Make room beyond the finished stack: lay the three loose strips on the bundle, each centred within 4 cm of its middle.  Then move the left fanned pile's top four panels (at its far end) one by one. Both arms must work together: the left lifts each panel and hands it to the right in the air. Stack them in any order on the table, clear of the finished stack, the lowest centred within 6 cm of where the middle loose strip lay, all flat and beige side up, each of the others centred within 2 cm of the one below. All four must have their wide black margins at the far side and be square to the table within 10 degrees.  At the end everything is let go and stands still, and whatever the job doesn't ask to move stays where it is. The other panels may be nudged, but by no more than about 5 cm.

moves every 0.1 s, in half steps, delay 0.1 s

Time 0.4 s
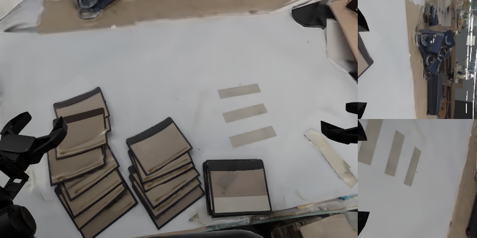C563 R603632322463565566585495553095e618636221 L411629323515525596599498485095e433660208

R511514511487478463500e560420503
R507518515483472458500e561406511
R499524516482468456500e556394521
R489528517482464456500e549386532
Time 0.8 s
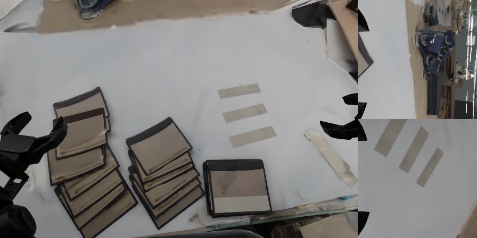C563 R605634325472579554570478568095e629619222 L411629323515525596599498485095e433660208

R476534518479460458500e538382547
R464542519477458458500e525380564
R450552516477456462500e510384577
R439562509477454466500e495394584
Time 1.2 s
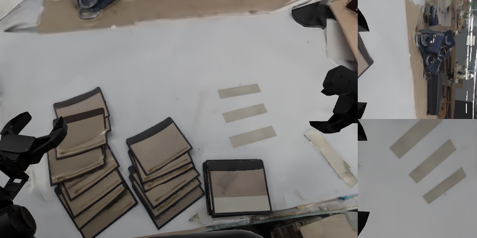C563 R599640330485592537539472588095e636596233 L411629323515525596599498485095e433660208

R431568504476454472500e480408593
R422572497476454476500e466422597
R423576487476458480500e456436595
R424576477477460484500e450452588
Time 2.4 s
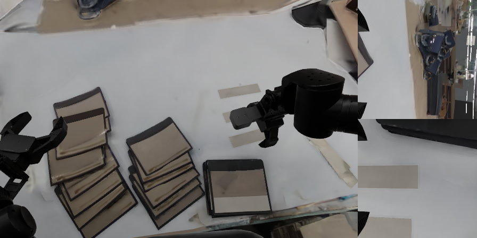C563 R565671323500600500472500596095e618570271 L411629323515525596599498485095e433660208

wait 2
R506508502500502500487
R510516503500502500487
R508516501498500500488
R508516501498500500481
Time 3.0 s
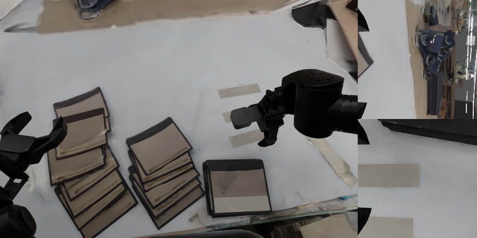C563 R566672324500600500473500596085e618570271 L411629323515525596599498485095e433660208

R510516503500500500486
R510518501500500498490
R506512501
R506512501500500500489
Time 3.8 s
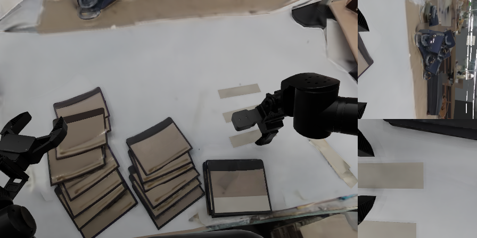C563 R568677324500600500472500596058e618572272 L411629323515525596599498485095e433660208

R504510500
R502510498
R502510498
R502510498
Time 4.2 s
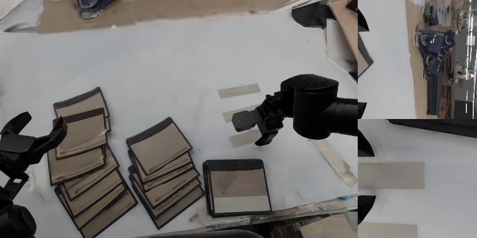C563 R568679324500600500473500596058e618573272 L411629323515525596599498485095e433660208

R502510500
R500512500
R500508500
R500508498
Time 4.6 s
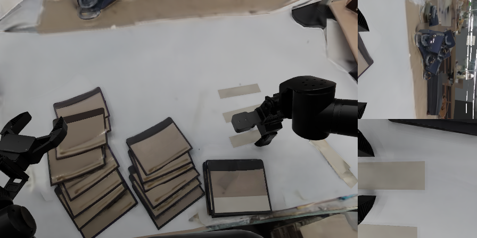C563 R568680324500600500473500596058e618573272 L411629323515525596599498485095e433660208

R500508500
R500508500
R500508500
R500508498
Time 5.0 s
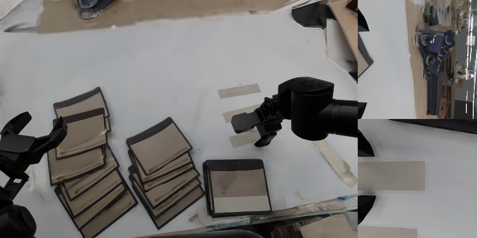C563 R568682324500600500473500596058e617574273 L411629323515525596599498485095e433660208

R500506498
hold
hold
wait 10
R498502498498500500488
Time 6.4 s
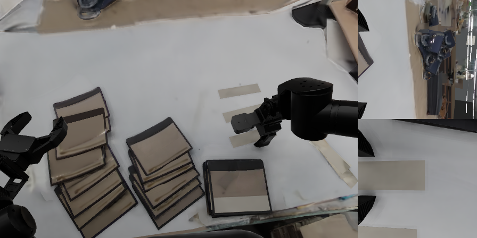C563 R568682325500600500473500596058e617574273 L411629323515525596599498485095e433660208

R498502496498500498488
R501500494498500500478
R501502492498500500482
R500500500500500500487
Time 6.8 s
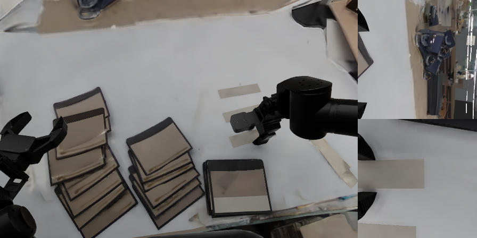C563 R568681325500600500472500596044e617574273 L411629323515525596599498485095e433660208

R500500500500500500494
R500500498500500500494
R500500498500500500494
R502502496500500500504
R505504492
R505504492
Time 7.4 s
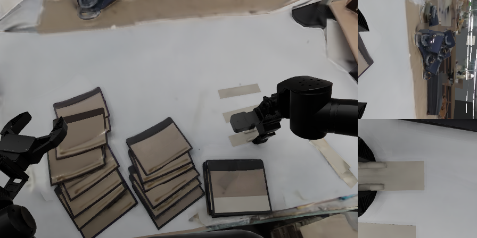C563 R568681325500600501472499596041e617574273 L411629323515525596599498485095e433660208

R505504492
R505494492
R505484492
R502474496
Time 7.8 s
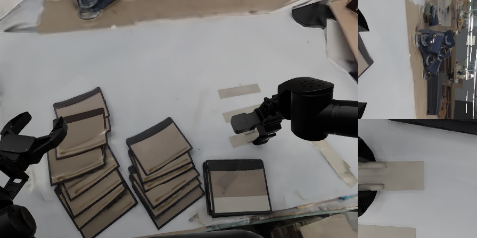C563 R568681324500600500472500596041e618574272 L411629323515525596599498485095e433660208

R500468504
R500470504
R502470504
R502470504
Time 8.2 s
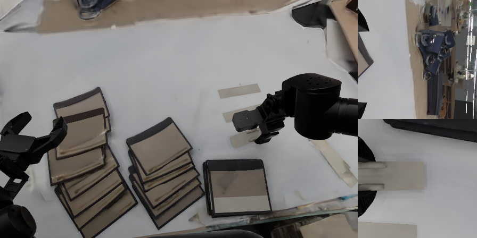C563 R568676324500600500472500596041e619572271 L411629323515525596599498485095e433660208

R500470504
R500470504
R500470504
R502480504
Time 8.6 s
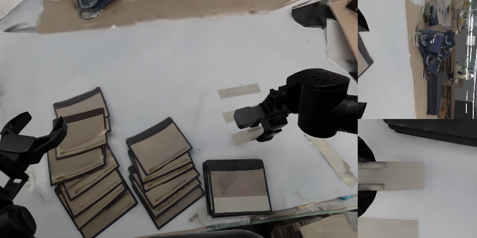C563 R568671324500600500472500596041e620570269 L411629323515525596599498485095e433660208

R502490504
R502496502
hold
hold
R500496502
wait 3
R510498505500508502500e504506494
R537498513502526504500e522522480
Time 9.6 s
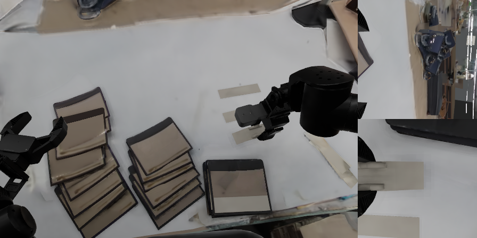C563 R569669324500600500473500596041e621571268 L411629323515525596599498485095e433660208

R579496519504550504500e540542457
R624498510501572506500e552558432
R661498492501588506500e558560411
R692498462500596502500e553556394
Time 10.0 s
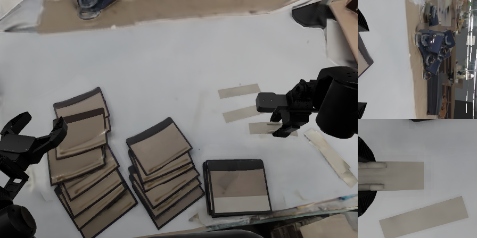C563 R588668326498600502513498599041e628578258 L411629323515525596599498485095e433660208

R697496430496596500500e544546389
R682494411496588500500e531532394
R644492412496570498500e520518411
R585492439496544500500e509510447
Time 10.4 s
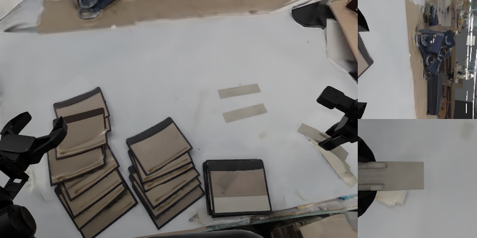C563 R626667312499600501570500571041e636587238 L411629323515525596599498485095e433660208

R532496477498516500500e504502480
R508498497
hold
hold
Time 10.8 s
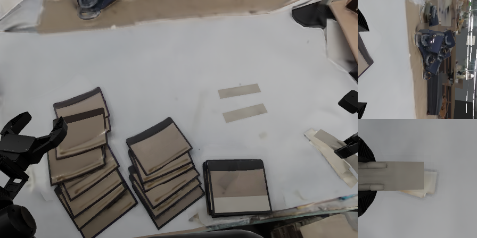C563 R633667306500600500579500562041e637588232 L411629323515525596599498485095e433660208

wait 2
R500510500
R500520500
R498528498
R498526500
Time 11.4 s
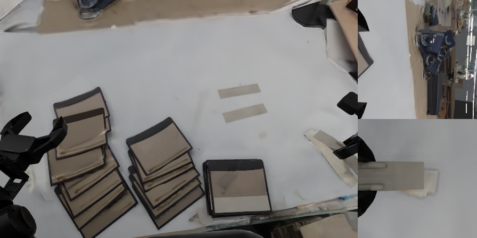C563 R633669306500600500579500562041e637588232 L411629323515525596599498485095e433660208

R498526500
R498526500
R498526500
R498524500
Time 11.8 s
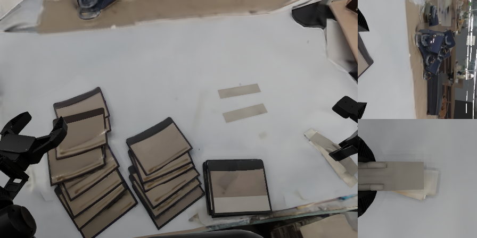C563 R633674306500600500579500562041e637588233 L411629323515525596599498485095e433660208

R498516500
R498514500
R498516502
R498516500
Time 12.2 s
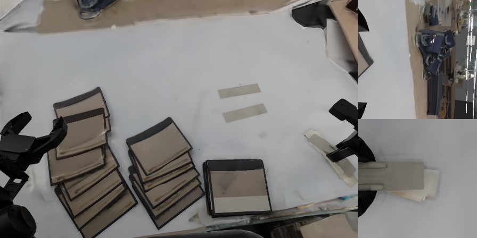C563 R633678306500600500579500562041e637588234 L411629323515525596599498485095e433660208

R498508500500502500518
R498502500500502500518
R498490500500500500514
R500480500500500500506
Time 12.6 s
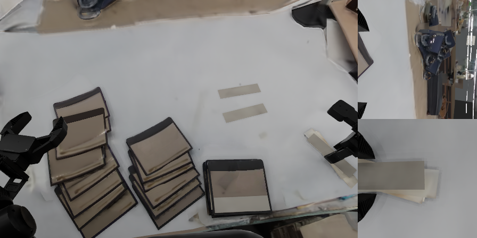C563 R633679306500600500579500561054e637588234 L411629323515525596599498485095e433660208

R500474502
R498474502
R498474502
R498474502
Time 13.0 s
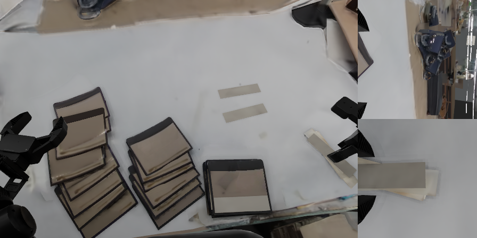C563 R633674306500600500579500561057e637588233 L411629323515525596599498485095e433660208

R500486500
hold
hold
hold
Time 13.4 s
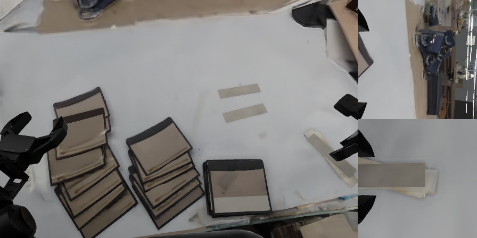C563 R633672306500600500579500561057e637588233 L411629323515525596599498485095e433660208

hold
R498500506500498500500e499498506
R492500527500492500500e496494522
R483498559502484500500e492490547
R475498584502476500500e484486569
R465498603502470500500e475484586
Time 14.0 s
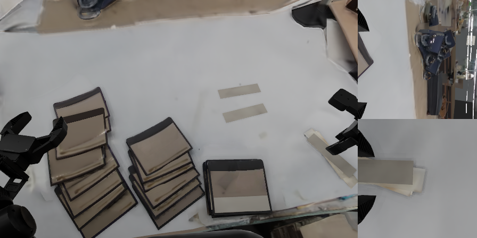C563 R631672314500600501574500567057e636586240 L411629323515525596599498485095e433660208

R452500618502464500500e463484599
R437498627502460500500e451482608
R421498630502456500500e438486613
R403498628500452498500e424490614
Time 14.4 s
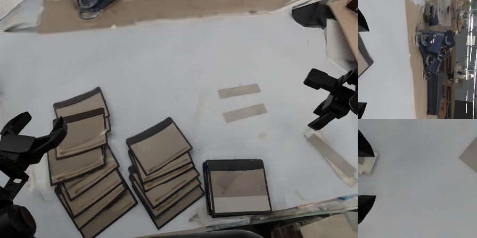C563 R618671339498600502553499585057e628583259 L411629323515525596599498485095e433660208

R390502617500450498500e410496609
R379502606500450498500e403500600
R376502590498452498500e398506588
R371502573498454496500e395508575
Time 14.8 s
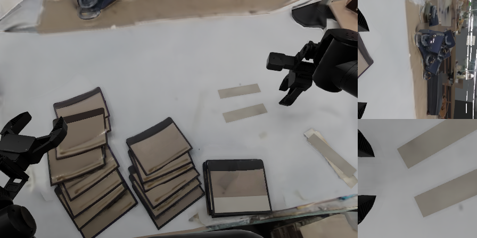C563 R594671362497600502519499598057e610582280 L411629323515525596599498485095e433660208

R377502558498456496500e401510560
R390500543498462496500e410510547
R409500528498470498500e425510532
R434500519500478498500e444508521
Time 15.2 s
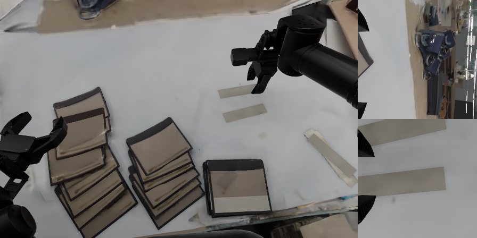C563 R569670372499600500488500599057e591584292 L411629323515525596599498485095e433660208

R463502511500486498500e467506511
R488502505e486504505
hold
hold
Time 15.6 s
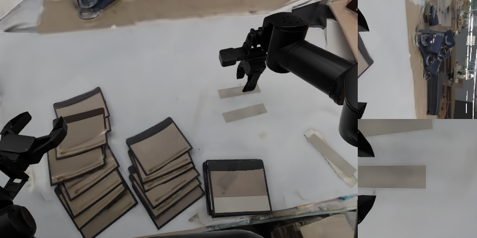C563 R563670374500600500480500598057e585585294 L411629323515525596599498485095e433660208

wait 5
R500510500
R498520500
R498528500
R500528500
